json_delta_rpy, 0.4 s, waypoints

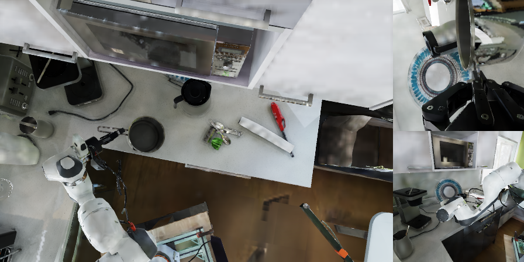R 640 -31 166, 30 -86 -42, 16 47 -87, 5. Camera 375 -294 1467, 13 -4 -99, -29 -96 0

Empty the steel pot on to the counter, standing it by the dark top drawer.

{"arm": {"position": {"x": 30.6, "y": 20.7, "z": -34.4}, "rotation": {"roll": -16.3, "pitch": 5.1, "yaw": 0.8}, "grip": 0.00}}
